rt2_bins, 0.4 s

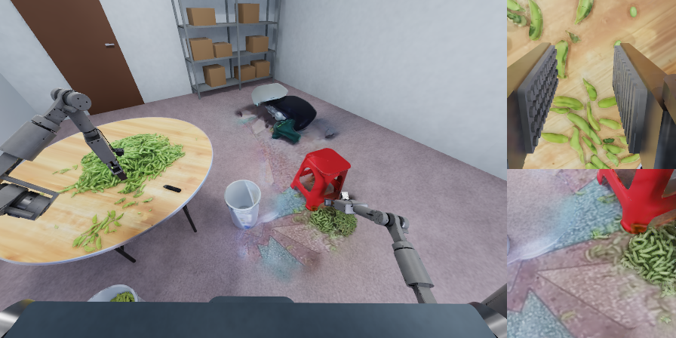R 597 -425 765, 72 2 -69, 1 -100 -2, 81. L 559 551 983, 0 1 -100, -74 -67 -1, 28. Base. Camera 60 1 1510, 72 0 -70, 0 -100 1

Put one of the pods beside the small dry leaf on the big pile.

0 128 128 128 128 128 128 0 128 128 128 128 128 128 157 130 127 127
